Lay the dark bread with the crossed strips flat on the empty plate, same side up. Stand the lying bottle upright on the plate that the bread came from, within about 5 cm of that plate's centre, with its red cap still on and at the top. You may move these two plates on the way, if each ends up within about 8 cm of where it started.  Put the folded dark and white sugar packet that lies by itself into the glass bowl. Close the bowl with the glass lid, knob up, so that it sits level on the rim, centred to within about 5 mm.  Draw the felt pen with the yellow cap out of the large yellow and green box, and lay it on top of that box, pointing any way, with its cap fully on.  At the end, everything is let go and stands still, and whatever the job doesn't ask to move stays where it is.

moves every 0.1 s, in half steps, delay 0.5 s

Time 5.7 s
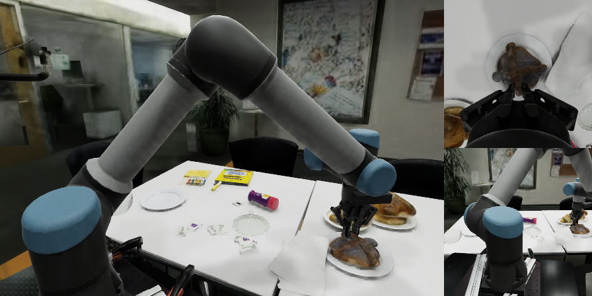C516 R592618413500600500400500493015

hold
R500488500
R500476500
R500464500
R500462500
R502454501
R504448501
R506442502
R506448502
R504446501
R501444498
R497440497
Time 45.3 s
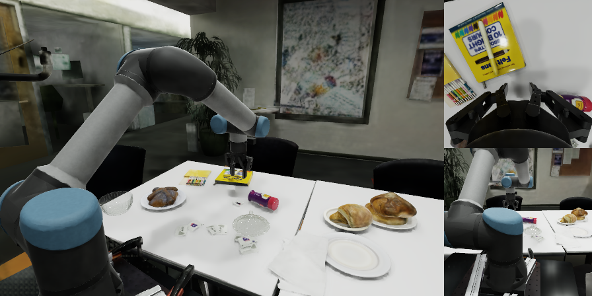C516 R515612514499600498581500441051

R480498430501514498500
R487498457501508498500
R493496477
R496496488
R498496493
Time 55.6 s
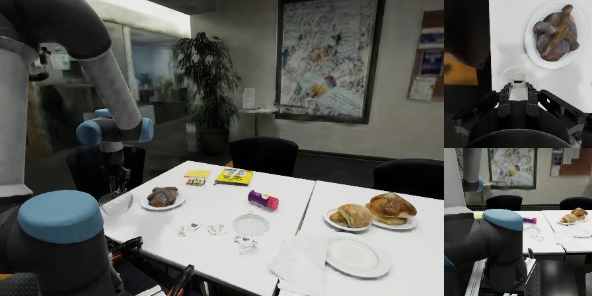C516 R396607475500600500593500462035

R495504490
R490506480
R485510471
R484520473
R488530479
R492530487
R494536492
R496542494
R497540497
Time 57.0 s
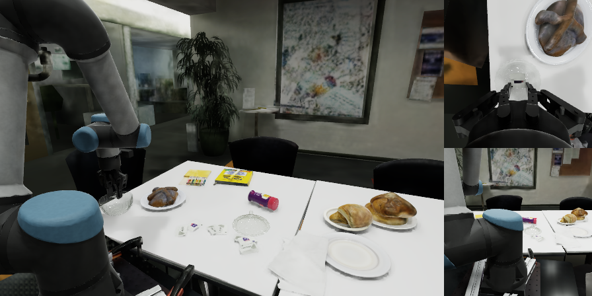C516 R394612472500600501593501462035

R499540496
R499534496
R499528496
R499522497498500499514
R499516497498500499512
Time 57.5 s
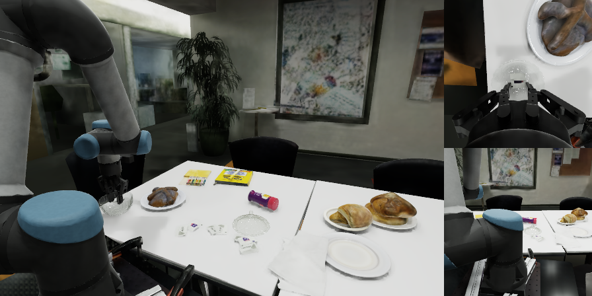C516 R394617472500600501593501462035

R499512497498500499512
R499508497498500499512
R499508497498500499511
R499506497
R499506497
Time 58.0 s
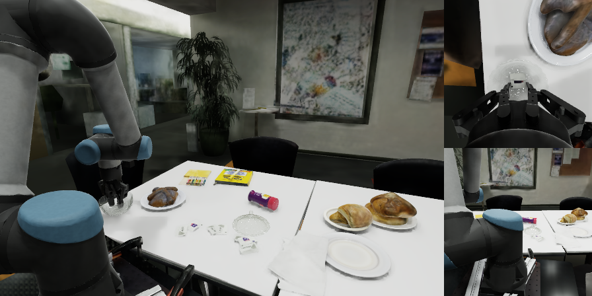C516 R394621472500600501593501462035

R498504499
hold
hold
hold
hold
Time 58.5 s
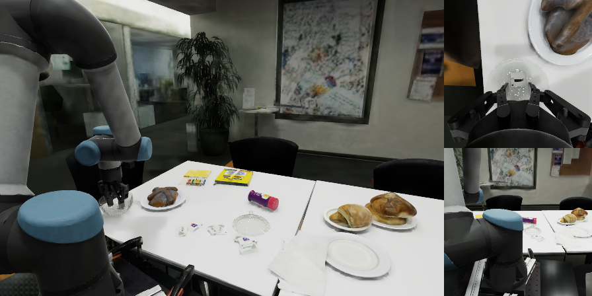C516 R394622471500600500593500462047

R502486501
R502474501
R502462501
R502454501
R501460503
R500456500
R499454497
R499450497
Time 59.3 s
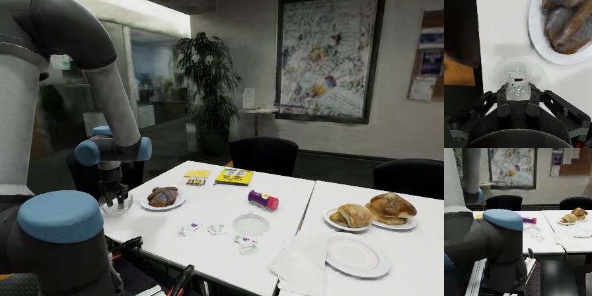C516 R393622471500600499593500462047

R498450495
R495450490
R493452485
R490452480
R490454475
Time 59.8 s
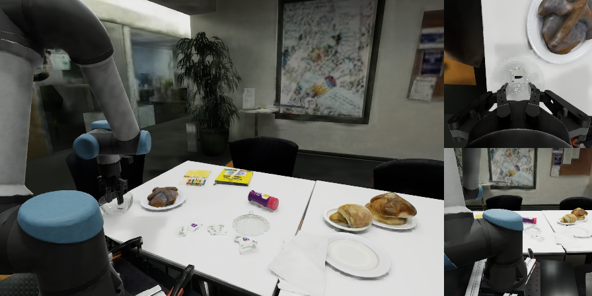C516 R393617471500600499593500462047

R491464478
R495474483
R498484489
R498490493
R499494496
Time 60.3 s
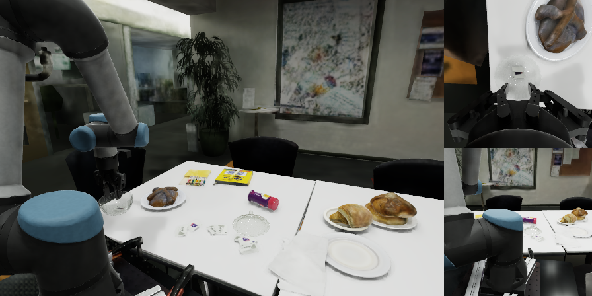C516 R392610469500600499593500462047

R499494497
R501496498
hold
hold
hold
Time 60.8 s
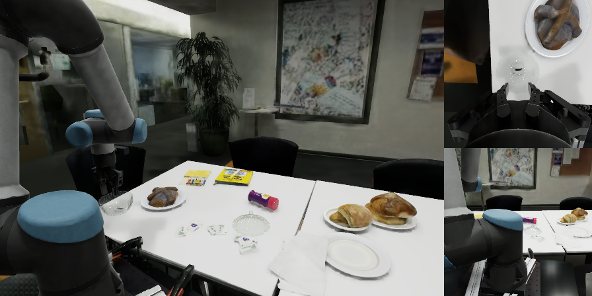C516 R392607467500600499593500462047

hold
hold
R511500504500504500500
R542500515500514500500
R589500529500532500500
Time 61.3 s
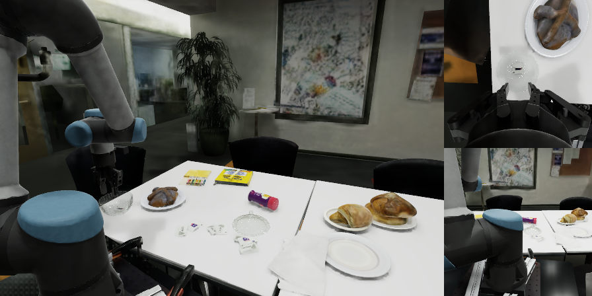C516 R392606467500600500593500462047

R651500542500552500500
R712500549500572500500
R770502546500592500500
R723502534500576500500
R758504518500586500500
R789504497500596500500
R734504491500578500500
R770504467500590500500
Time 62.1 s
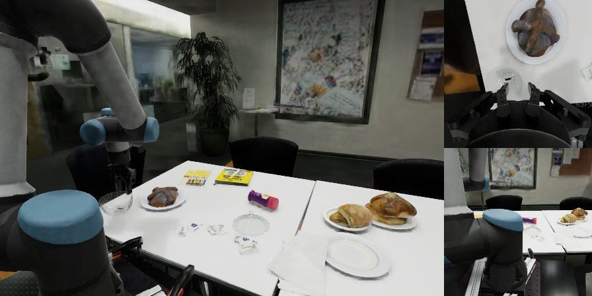C516 R404606470500600500586500449047

R699504470500566500500
R733504446499578502500
R759504419499588502500
R711504430499572502500
R725504407499580502500
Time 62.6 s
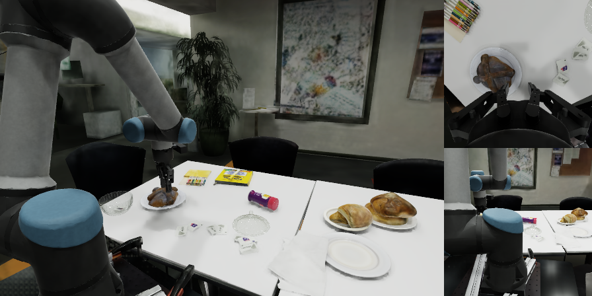C516 R447606474500600500551500414047

R720504391500580500500
R716504380498580499500
R691504383498574499500
R646504405500556500500
R595504434499538502500
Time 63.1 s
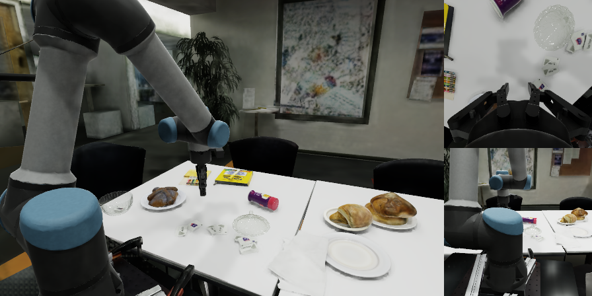C516 R479606466500600500516500401047

R556504460499522502500
R531504479499512502500
R516504491
R508506496
R504506499
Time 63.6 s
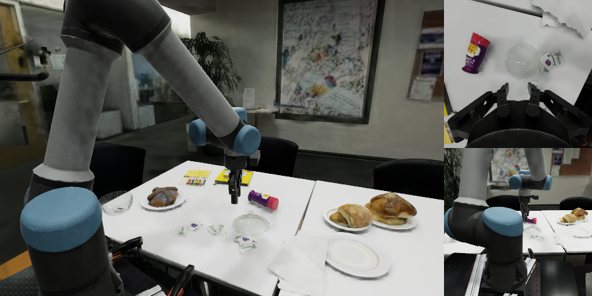C516 R511606449500600500474500403047

R502504501
hold
hold
hold
hold
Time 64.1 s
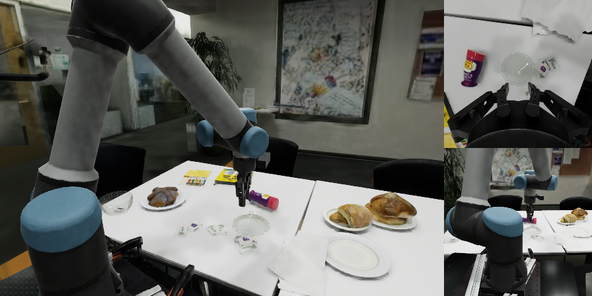C516 R516606445500600500468500405047

hold
R508506496500500500491
R517514493500500500491
R527520490500500500491
R524518491
R527524490
R525528490
R522526491
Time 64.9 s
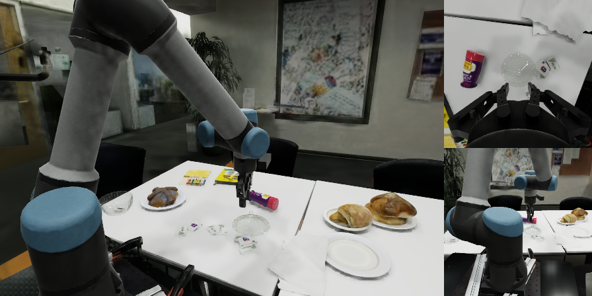C516 R516606445499600500467500406047

R517530493
R512532496
R507528498
R504524499
R501516498
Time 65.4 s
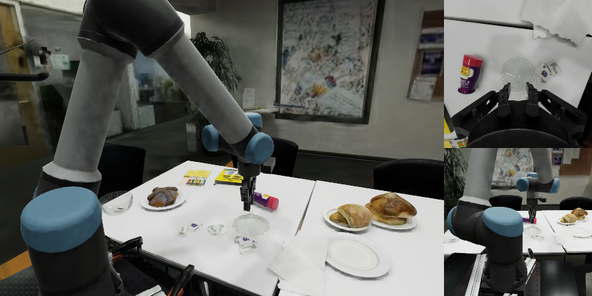C516 R520609444499600500467499406038

R501512498
R499508497500498500462
R499504497500498500462
R499504497500500500462
R499502497
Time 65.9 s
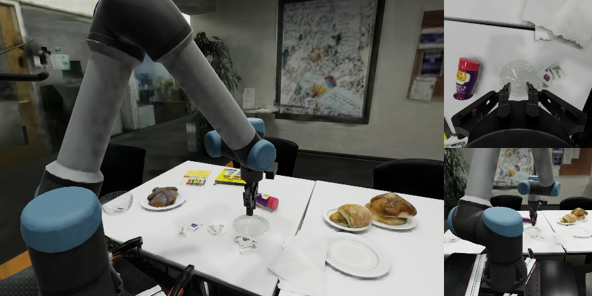C516 R522614444499600500467500406038

R499502497500500500474
R497502497500500500487
R497502497500500500487
R497502497500500500487
R497502497
